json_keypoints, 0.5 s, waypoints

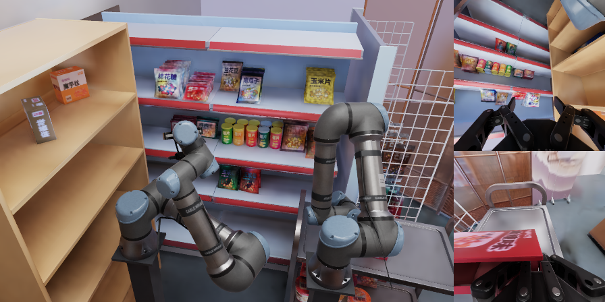R 302 -632 122, -5 -74 -67, -99 10 -4, 13. L 276 241 603, 81 30 -50, -37 93 -5, 88. Camera -843 -132 1272, 83 14 -54, 17 -99 0
{"right": {"points": [307.7, -542.5, 201.9, 318.5, -633.6, 122.7, 285.2, -630.2, 121.4]}, "left": {"points": [179.0, 204.6, 663.3, 256.5, 290.6, 600.9, 296.4, 190.8, 605.9]}}

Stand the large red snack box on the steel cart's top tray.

{"right": {"points": [307.8, -542.4, 203.1, 334.3, -634.8, 124.1, 269.2, -628.1, 121.7]}, "left": {"points": [179.1, 204.8, 663.6, 256.5, 290.5, 601.0, 296.4, 191.0, 606.0]}}
